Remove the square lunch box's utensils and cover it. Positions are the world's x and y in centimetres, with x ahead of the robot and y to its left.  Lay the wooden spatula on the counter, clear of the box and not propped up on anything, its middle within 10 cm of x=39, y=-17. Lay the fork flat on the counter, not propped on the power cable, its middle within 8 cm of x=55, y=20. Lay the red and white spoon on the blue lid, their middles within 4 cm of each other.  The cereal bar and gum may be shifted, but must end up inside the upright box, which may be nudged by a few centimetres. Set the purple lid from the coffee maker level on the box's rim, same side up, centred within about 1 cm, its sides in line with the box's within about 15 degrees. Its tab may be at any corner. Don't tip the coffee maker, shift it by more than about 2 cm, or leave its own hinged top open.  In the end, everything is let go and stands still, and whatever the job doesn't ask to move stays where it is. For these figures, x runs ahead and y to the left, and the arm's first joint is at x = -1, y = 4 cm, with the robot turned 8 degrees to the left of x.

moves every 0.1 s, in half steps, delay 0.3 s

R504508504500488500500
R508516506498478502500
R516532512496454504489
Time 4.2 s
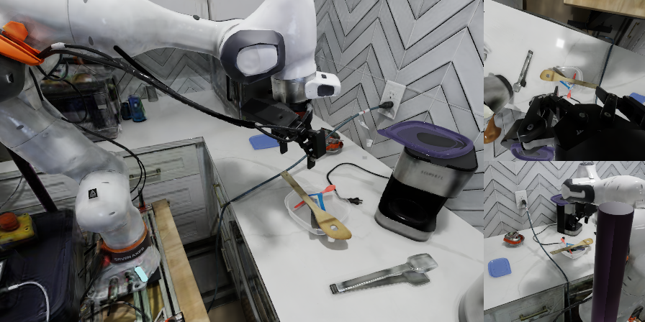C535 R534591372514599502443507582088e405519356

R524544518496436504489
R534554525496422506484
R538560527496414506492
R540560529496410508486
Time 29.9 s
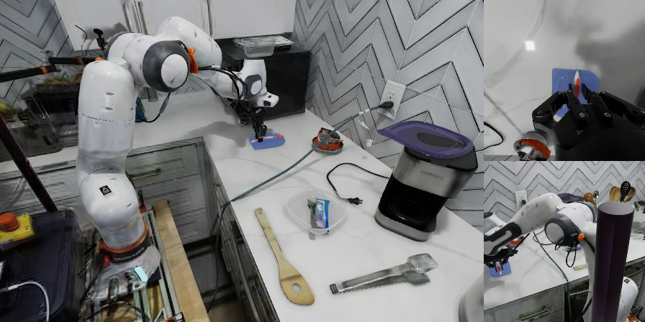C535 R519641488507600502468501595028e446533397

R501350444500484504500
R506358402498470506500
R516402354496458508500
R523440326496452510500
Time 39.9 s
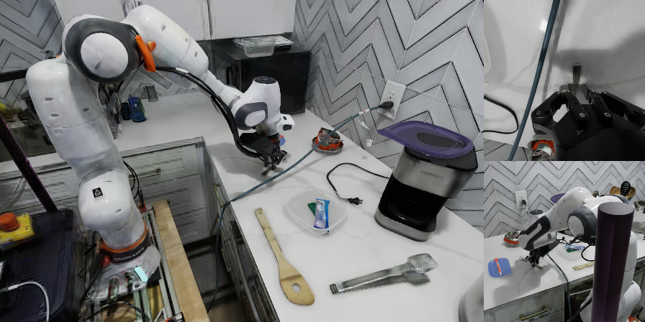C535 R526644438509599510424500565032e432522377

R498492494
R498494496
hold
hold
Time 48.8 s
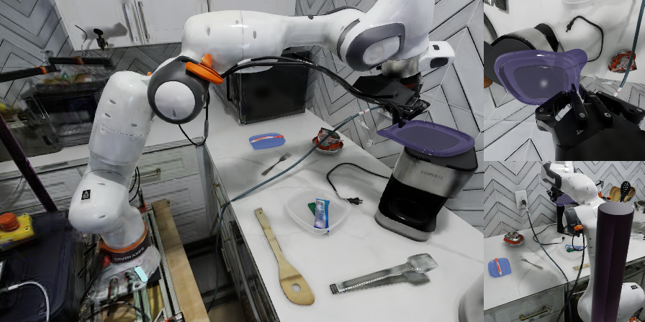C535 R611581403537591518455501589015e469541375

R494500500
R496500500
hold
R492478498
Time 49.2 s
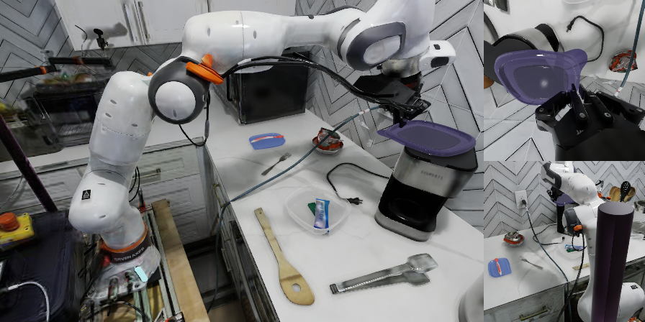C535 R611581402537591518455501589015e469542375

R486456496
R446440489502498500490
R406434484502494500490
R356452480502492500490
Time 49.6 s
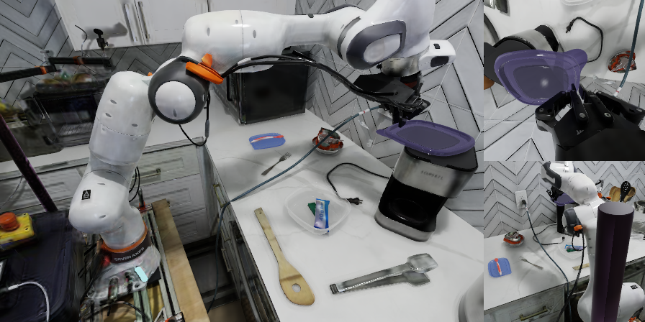C535 R611580402536592518455500590015e468541375

R316472477500488502490
R290494474498484500490
R278508474498482500490
R272520472498480498490
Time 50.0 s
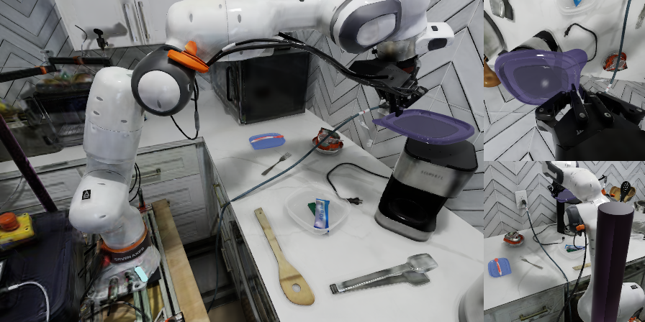C535 R602571401536591519455499589014e460535374

R272524472496480496490
R278538472496480494490
R282548474494480494490
R324596481494482492490
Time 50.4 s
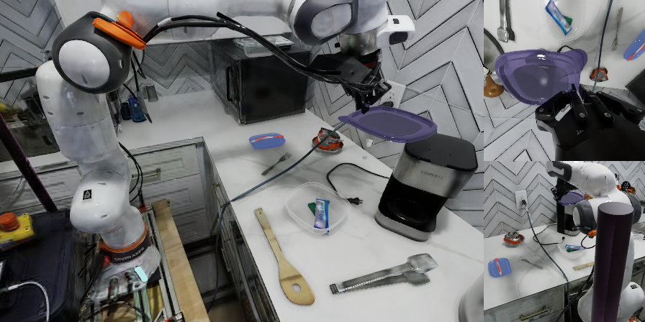C535 R577568398533592522450497587014e436522369

R364636486494484492490
R416674493494488492490
R452692497494490492490
R476680502494492492490
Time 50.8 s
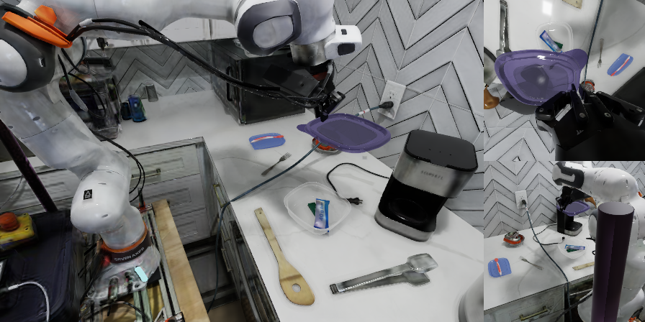C535 R551573395531592525445496584014e412518363

R486658504496492492490
R490622504498492494490
R494596504498492494490
R494564504498492492490
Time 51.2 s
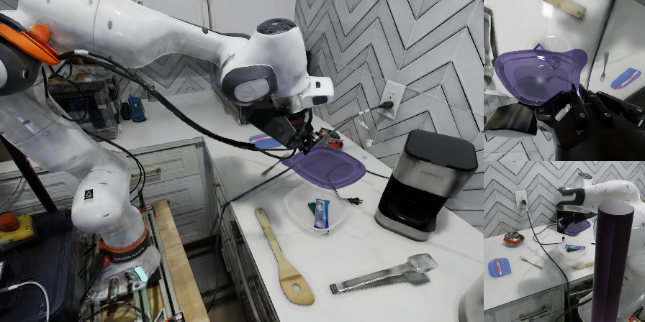C535 R544599394531592524444497583014e407519361

R494544504498492492490
R492524504498492492490
R490514504498492494490
R490508504498492494490
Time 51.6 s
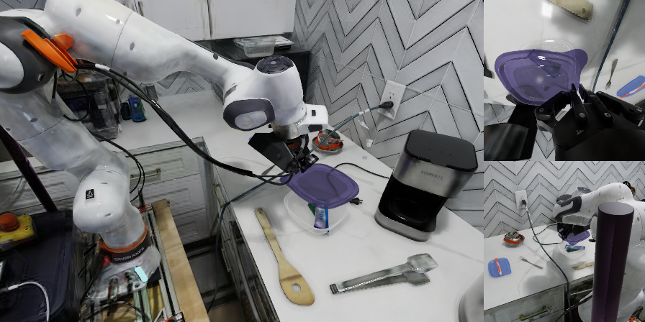C535 R545613394531592523444497583014e412518362

R490506504498492494490
R490506504498492494490
R490506502498492494490
R490506502498494494490
R490504502498496496490
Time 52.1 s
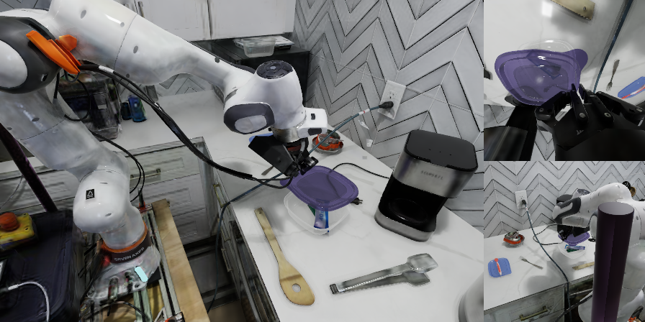C535 R545615394531592524444498583014e413518362

R490500502
R492494500
R496492500
R498494500
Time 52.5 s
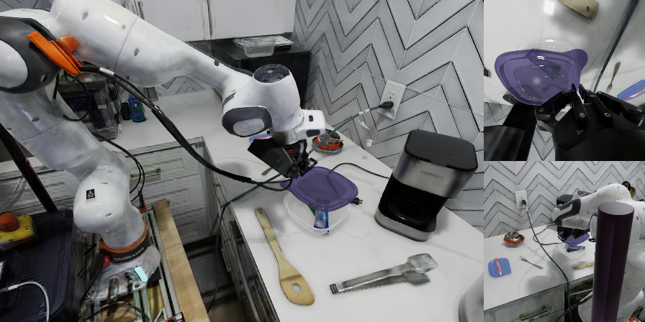C535 R544616394532592523442500581014e412518362

hold
hold
hold
hold
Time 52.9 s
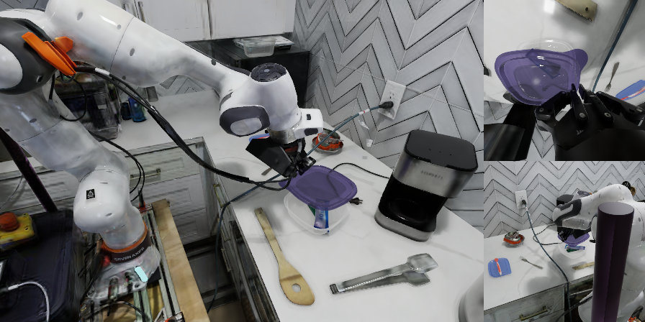C535 R543615394533591524441500581014e411518361

hold
hold
hold
R502502498
R502502496
R502502496
R502502496
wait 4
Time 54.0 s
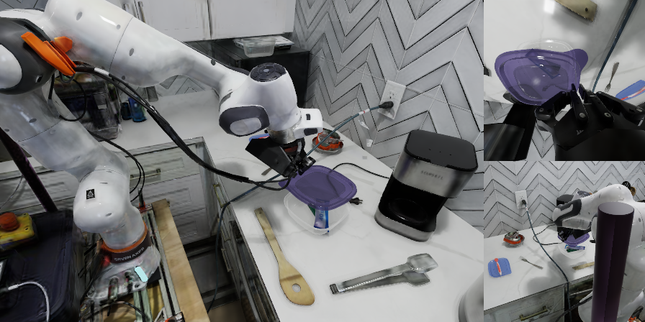C535 R543615394533591524441500581014e411519362

hold
hold
hold
R500518500504496502490
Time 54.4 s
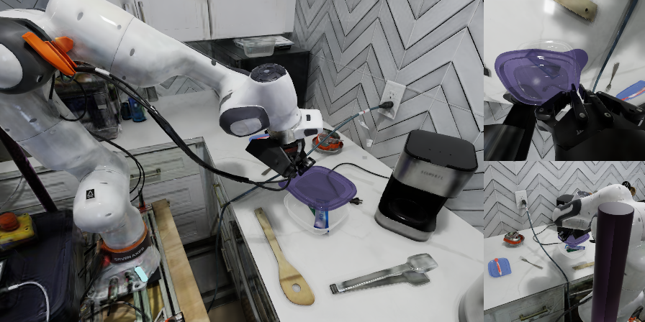C535 R543616394533592524441500581014e412518362

R500536498506494504490
R500556496508492506490
R500568496510490506490
R500562500510490502490
R502552504508492500490
R504538506506496496490
R504528506504498494490
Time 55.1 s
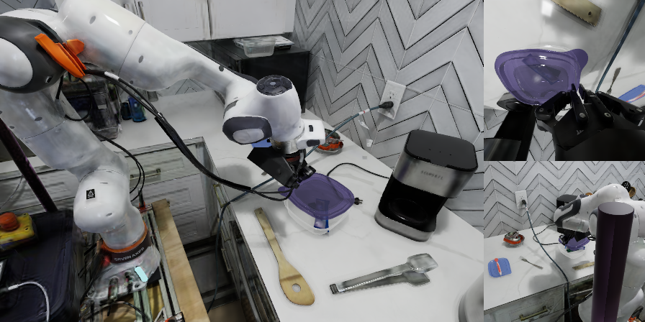C535 R543624393528592527439495579014e416519363

R502518506504498494490
R500514504502498494490
R500508502502498494490
R500506502504498494490
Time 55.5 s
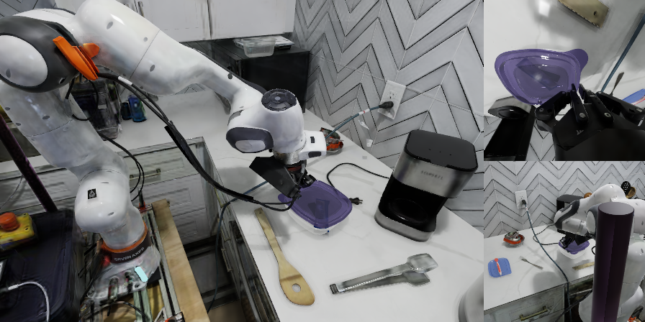C535 R543629393526592528438494578014e420519363

R500504502504498494490
R500502502504498494490
R500502502502500494490
R500502502502500494490
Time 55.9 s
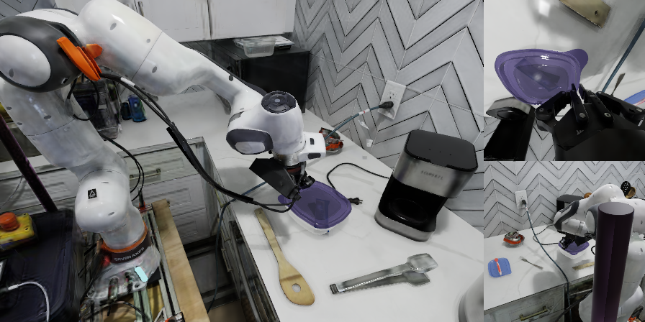C535 R543630393526592528438494578014e420519364

hold
hold
hold
hold
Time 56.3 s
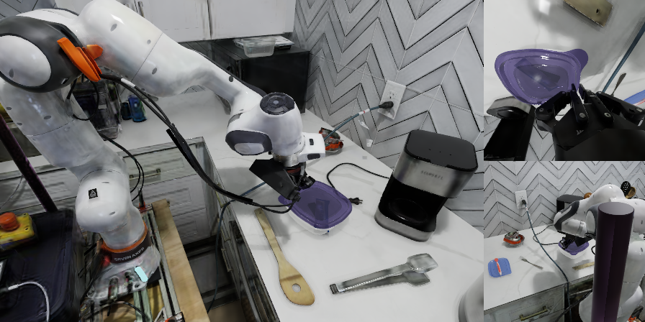C535 R543630393528592528438495578014e421519363

R498496500
R498496500
R498496500
R498496500
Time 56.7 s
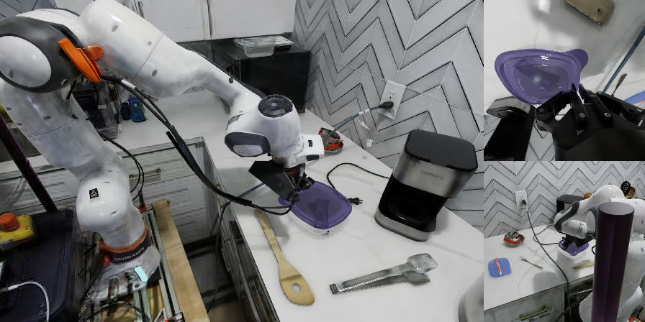C535 R543631393529591529438495578014e421519363

hold
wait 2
R498500500500500502517
R500502500500500502518
R500500500500500502517
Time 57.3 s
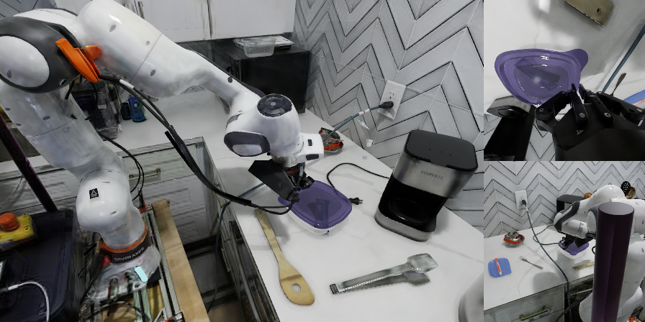C535 R543630394529591529438495578014e420519363

R500500500500500502508
hold
hold
hold
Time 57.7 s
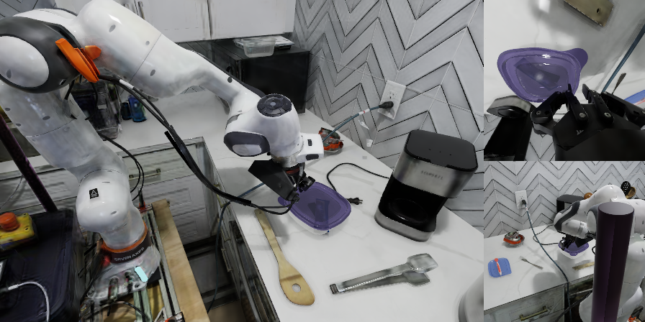C535 R543630394529591529438495578032e420519363

hold
hold
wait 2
R504474498
R502450498
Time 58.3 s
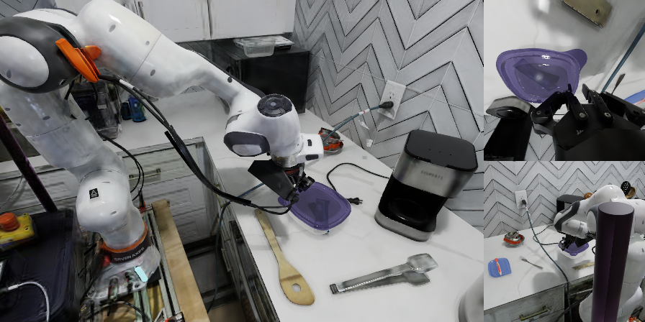C535 R543630394528591529437494578031e420519363

R494416490
R484392482
R478396478
R474410478
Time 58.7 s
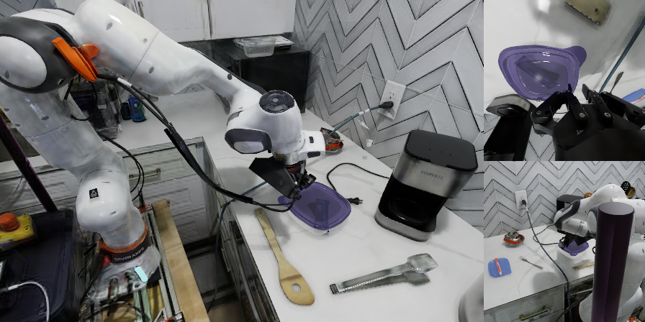C535 R543627394528591530437494577031e418519362

R476440484
R482466490
R490488496
R496500498
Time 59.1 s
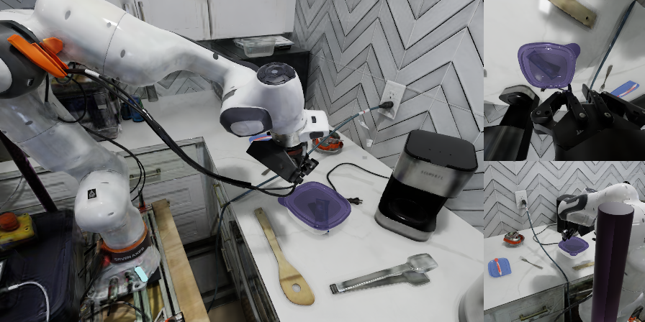C535 R541612391528591531437494577031e410519359

R498506500
R498506500
R500506500
R500506500
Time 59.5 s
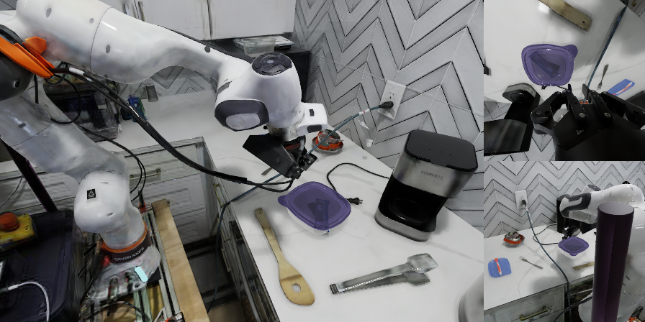C535 R540608390528591531437493577031e406519358

R500506500
R500506500
R500506500
R500504498
R502504498
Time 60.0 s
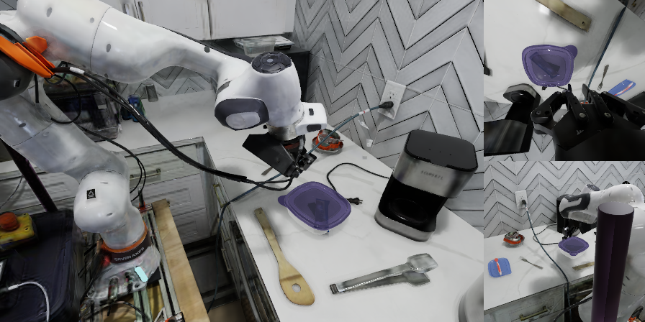C535 R540608390528591530437494578031e406519358

hold
hold
hold
hold
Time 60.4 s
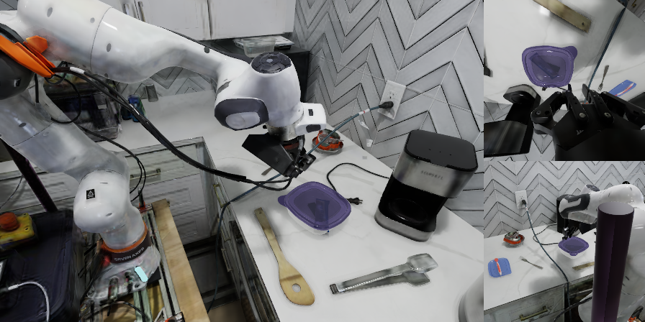C535 R539609390528592529438494578031e406519358

hold
hold
hold
hold
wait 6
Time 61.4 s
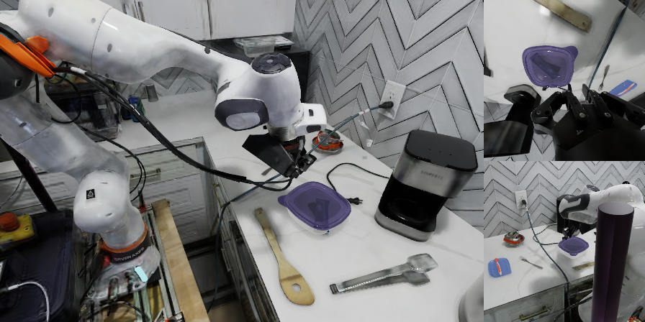C535 R540609390528591529438494578031e406519358

hold
hold
hold
hold
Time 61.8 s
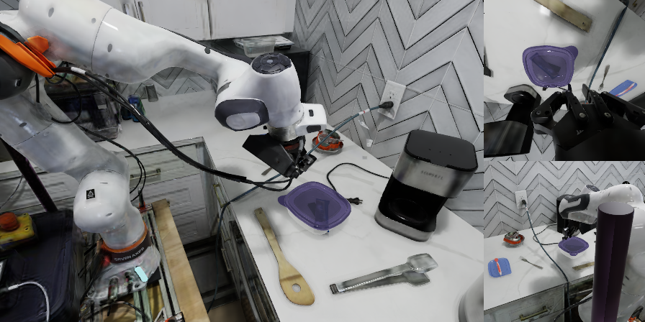C535 R540609390528591529438495578031e406519358

done
